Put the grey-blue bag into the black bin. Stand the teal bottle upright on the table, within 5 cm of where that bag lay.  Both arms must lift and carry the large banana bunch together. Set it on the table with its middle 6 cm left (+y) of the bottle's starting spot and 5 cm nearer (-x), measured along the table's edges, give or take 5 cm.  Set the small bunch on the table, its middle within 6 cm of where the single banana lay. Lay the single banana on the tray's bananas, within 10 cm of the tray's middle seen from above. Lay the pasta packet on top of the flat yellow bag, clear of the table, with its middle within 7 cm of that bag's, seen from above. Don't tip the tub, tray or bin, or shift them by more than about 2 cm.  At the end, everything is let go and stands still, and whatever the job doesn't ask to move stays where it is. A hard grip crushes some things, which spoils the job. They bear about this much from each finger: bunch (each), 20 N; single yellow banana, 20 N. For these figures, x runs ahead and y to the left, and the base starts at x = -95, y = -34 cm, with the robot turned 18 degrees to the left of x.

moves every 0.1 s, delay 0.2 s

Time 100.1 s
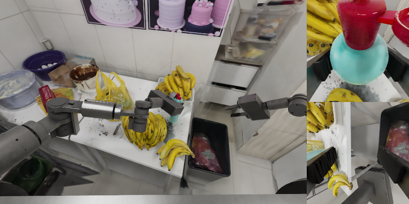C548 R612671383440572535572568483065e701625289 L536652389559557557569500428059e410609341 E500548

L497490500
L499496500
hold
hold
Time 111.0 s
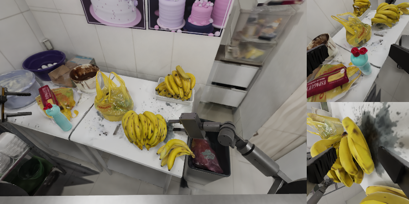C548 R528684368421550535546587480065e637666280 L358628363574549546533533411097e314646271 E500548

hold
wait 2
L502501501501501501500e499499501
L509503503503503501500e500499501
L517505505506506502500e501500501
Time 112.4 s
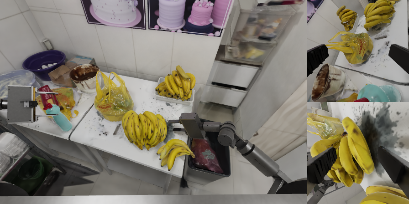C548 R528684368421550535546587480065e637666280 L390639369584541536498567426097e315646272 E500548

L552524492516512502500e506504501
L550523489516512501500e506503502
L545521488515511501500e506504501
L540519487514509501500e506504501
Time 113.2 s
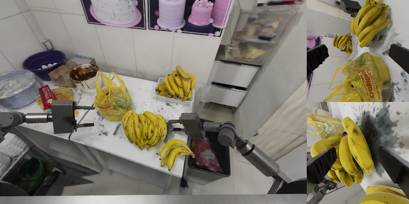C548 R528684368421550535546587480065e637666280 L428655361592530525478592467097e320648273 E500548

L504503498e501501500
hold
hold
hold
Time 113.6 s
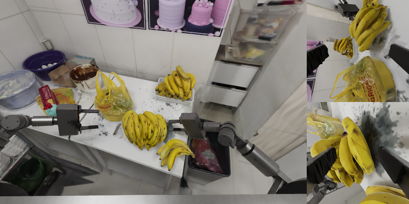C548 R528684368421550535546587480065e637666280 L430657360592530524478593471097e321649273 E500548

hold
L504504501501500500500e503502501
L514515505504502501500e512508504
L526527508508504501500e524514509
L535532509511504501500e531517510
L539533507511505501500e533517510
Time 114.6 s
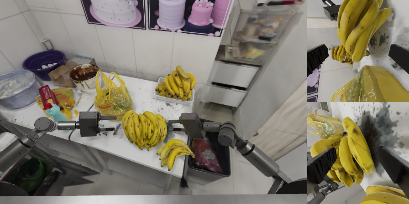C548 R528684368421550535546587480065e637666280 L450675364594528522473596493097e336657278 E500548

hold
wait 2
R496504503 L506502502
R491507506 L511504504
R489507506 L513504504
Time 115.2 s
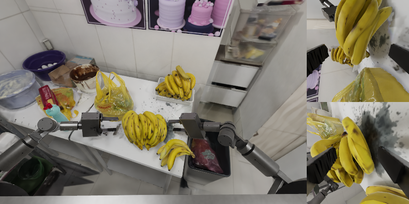C548 R527685368421550535546586480065e636666280 L451675364594528522473596494097e338658279 E500548

R490507506 L513504503500499499500
R494504504 L508503502
R493504504 L508503501
R490506505 L512504502
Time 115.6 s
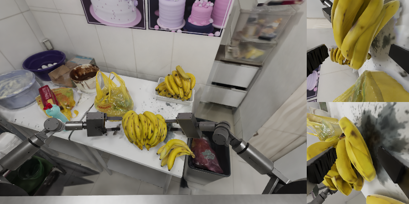C548 R524687371421550535546586480065e633666282 L456677366594527522474596493097e342659281 E500548

R488507504 L513504503
R488507504 L513504503
R489506504 L513503503
R492505504 L510502502
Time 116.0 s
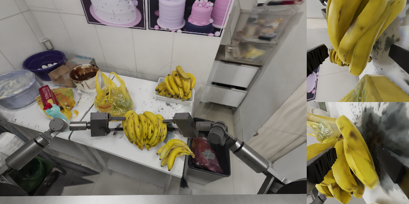C548 R519690373421550535546587480065e630666284 L461679367594527522474596493097e346660282 E500548

R494504503 L507502501
R495503502 L505502501
R497502500500500500495 L503501501500500500495
R499500500500500500495 L501500500500500500495
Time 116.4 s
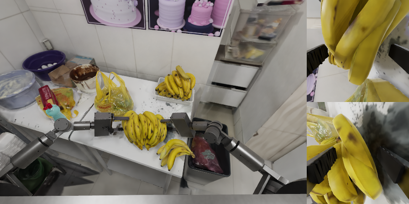C548 R517692374421550535546587480065e627666285 L465679368594527522474596493097e349661283 E500548

R499500500500499500495 L500500500500500500495
R499501499500499500495 L500501500500500500495
R500501500500500500495 L500501500500500500495
R500500500500500500495 L500500500500500500495
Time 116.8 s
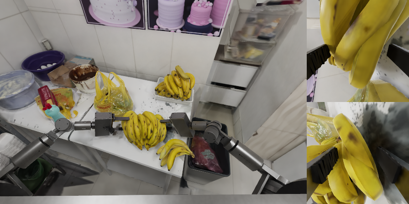C548 R516692374420550534546587480059e627665285 L465679368594527522474596493090e349661283 E500548

R500500499500500500495 L500500500500500500495
R500501499500500500495 L500501500500500500495
R500501500500500500495 L500500500500500500495
R500500500500500500495 L500500500500500500495
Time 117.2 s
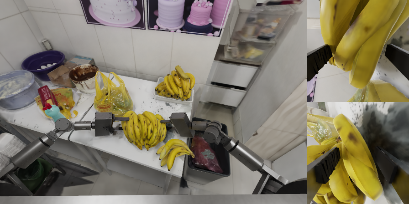C548 R516692374421550535545587480053e627666285 L465679368594527522474596493084e349661283 E500548

R500500500500500500495 L500501500500500500495
R500500500500500500495 L500500500500500500495
R500500500500500500495 L500500500500500500495
R500500500500500500495 L500500500500500500495
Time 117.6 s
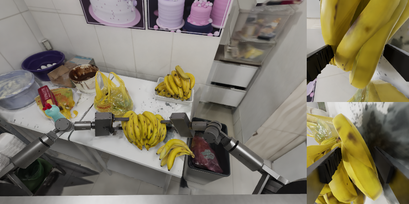C548 R516692374421550535546587480048e627666285 L465679368594527523474596493078e349661283 E500548

R500500500500500500495 L500501500500500500495
R500500500500500500495 L500501500500500500495
R500500500500500500495 L500500500500500500495
R500500500500500500495 L500500500500500500508
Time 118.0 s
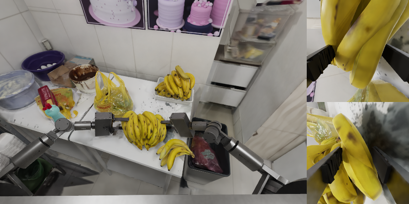C548 R516692374421550535546587480044e627666285 L465679368594527523474596493074e349661283 E500548

R500500500500500500495
R500500500500500500508
hold
hold
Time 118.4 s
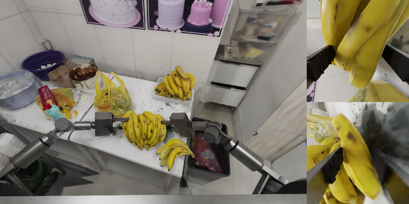C548 R516692374421550534546587480042e627666285 L465679368594527523474596493073e349661283 E500548

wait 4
R500498500 L500498500
R500496500 L500496500
R500491500 L500492500
R500487500 L500487500
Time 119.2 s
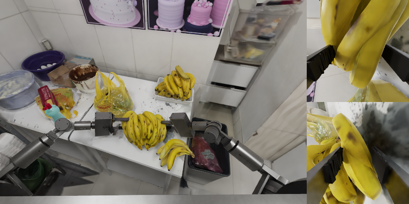C548 R516692374421550534546586480042e627665285 L465679368594527523474596493073e349661284 E500548

R499486501 L500485500
R499485501 L500485500
R500485501 L501485500e494496507
R500485501 L501486500e494496507
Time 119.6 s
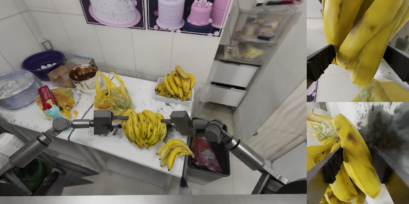C548 R516686374421551534546586480042e626665286 L464673368593527522473596493073e347660285 E500548

R499491500 L500492500
R499497500 L500497500
hold
hold
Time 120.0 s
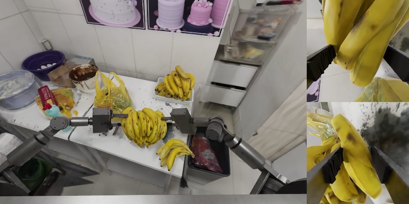C548 R516683374421550534546586480042e626665287 L465670368593527523473596493073e346659286 E500548

hold
R505499503 L506499502
R510499505 L511499505
R513499506 L513498505
R513499506 L514498505
R513500506 L514498506499500500500
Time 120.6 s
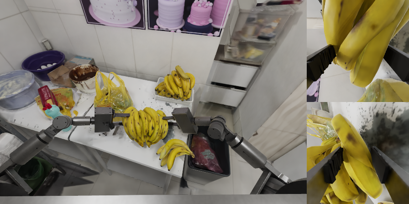C548 R520682375421550534546586480042e629665288 L468670370593528523473596494073e349659288 E500548

R510500505 L510498505
R509499505 L510499504
R511499506 L513500505
R513500507 L514499506
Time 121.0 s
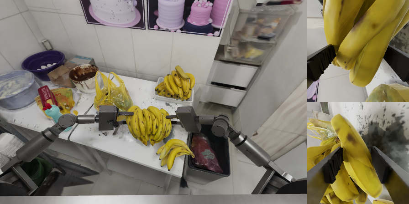C548 R524683378421551534546586479042e633664289 L473670372593528522473596493073e353659291 E500548

R513500506 L513499506
R512500506 L513499505
R510500505 L511499504
R510500505 L511500505
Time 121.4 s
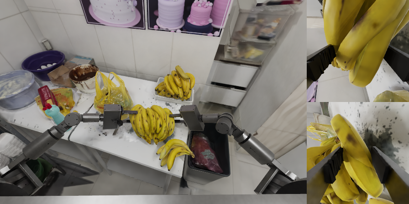C548 R530683380421550534546586480042e637663290 L478670374593528522473596493073e358659294 E500548

R512501506 L512500506
R513501507 L513500505
R512501507 L514500505
R512501506 L514500506
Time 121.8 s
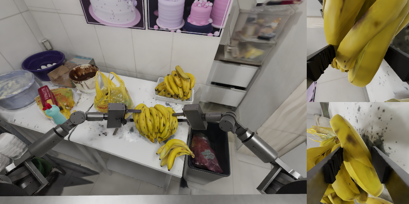C548 R535683382421550534546586480042e640662291 L483671376593528522473596493073e362659296 E500548

R510501505 L511500505
R510502505 L511501504
R512502506 L512502505
R513502506 L513502506
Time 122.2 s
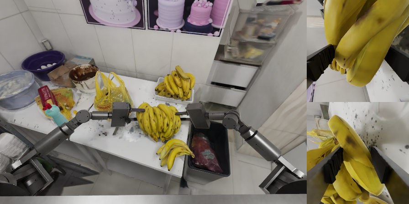C548 R539684384421550534546586480042e643662292 L487672378593528522473596493074e366659299 E500548

R512503506 L513502506
R512503506 L513501505
R511502506 L511501504
R506507504 L506506502
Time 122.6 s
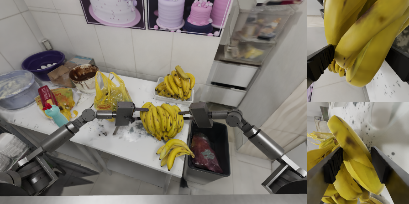C548 R545686387421550534546586480042e646661293 L493673381593528522473596493074e371658301 E500548

R501512501 L502511501
R500513500 L501512500
R500509500 L500508500
R500505500 L500506500
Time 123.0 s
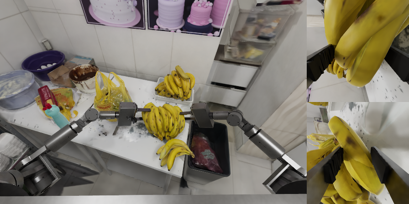C548 R546689388421550534546586480042e647660293 L495676382593527523474596493074e373658301 E500548

R500504500 L500505499
R499504500 L501504499
R499503500500499500526 L501503500500501500523
R500501500500499500526 L500502500500501501523
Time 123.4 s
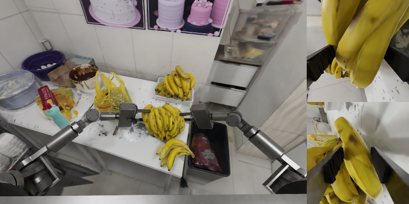C548 R546691388421550535546587480042e647661292 L495678382594527523474596493074e374658301 E500548

R501500500500500500507 L500500500500500500506
hold
hold
hold
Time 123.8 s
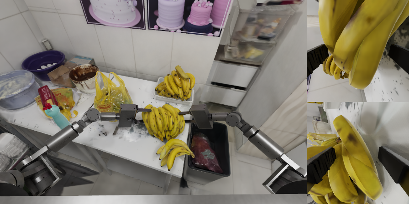C548 R546692388420550534546587480068e647661292 L495679382594528522473596493096e374658301 E500548

R505497498 L494498499
R509494496 L489496497
R511494495 L487497497
R511494495 L487497497
R510495496 L489497498
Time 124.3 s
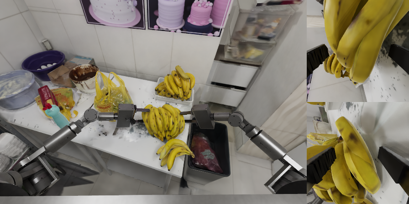C548 R549689387420550534546587480068e650660291 L491678381594528522473596493096e371659300 E500548

R510495496 L489497498
R511494495 L487497497
R511493495 L486497497
R511493495 L487497497e484498499
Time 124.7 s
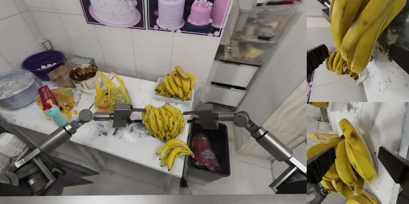C548 R553687385420550534546587480068e654660289 L486676380594528522473596493096e366659299 E500548

R509495496 L489497498e486498499
R506493498 L492494498
R505489498 L495490499
R504487498 L495489499
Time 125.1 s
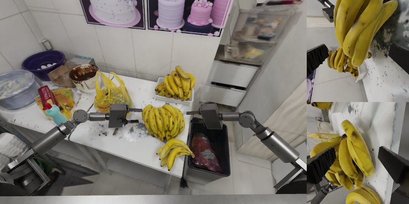C548 R557684383420550534546587480068e657659288 L482674379594528522473596493096e361658298 E500548

R504487499 L495488499
R504487499 L495488499
R504487499 L496488499
R504487498 L496488499
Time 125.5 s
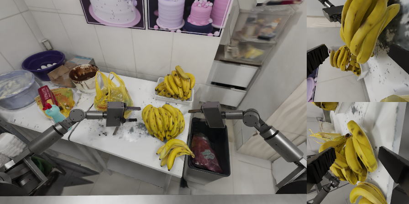C548 R559678382420550534546587480068e659658289 L480669378594528522473596493096e359657298 E500548

R504487498 L495488499
R504487499 L495488500
R504487499 L495488500
R504487498 L495488499
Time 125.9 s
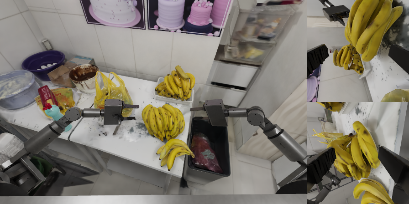C548 R560673382420550534546587480068e661657289 L478664377594528522473596493096e356657299 E500548

R504487499 L496488499
R503493500 L498493500
R501498500
hold
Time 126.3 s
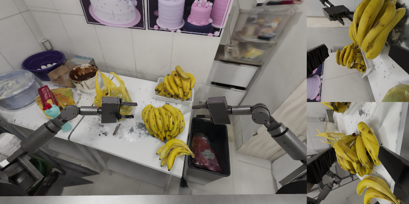C548 R562668381420550534546587480068e663656290 L476660377594528522473596493096e355656299 E500548

hold
hold
hold
hold
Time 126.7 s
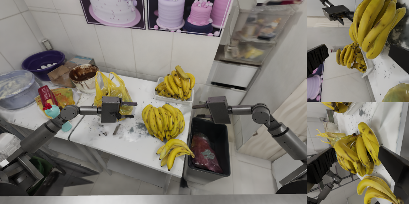C548 R562668381420550534546587480068e663656290 L476660377594528522473596493096e355656299 E500548

hold
hold
hold
hold
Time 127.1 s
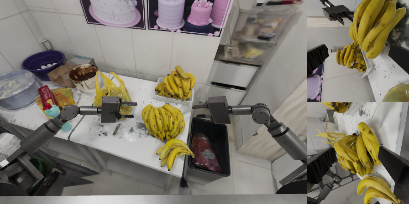C548 R562668381420550534546587480068e663656290 L476660377594528522473596493096e355656299 E500548

hold
hold
hold
hold
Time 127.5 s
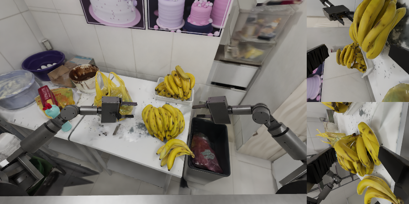C548 R562668381420550534546587480068e663656290 L476660377594528522473596493096e355656299 E500548

done
